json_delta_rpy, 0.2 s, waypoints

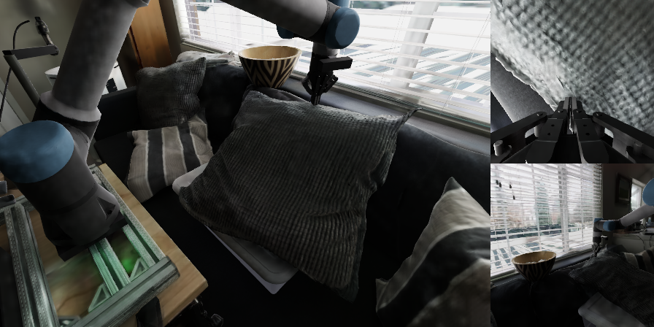R 736 -130 443, 5 9 -99, -87 50 0, 1. Camera 37 -537 781, 52 59 -61, 72 -69 -5

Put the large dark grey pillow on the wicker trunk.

{"arm": {"position": {"x": -8.5, "y": -0.4, "z": -17.7}, "grip": 0.48}}
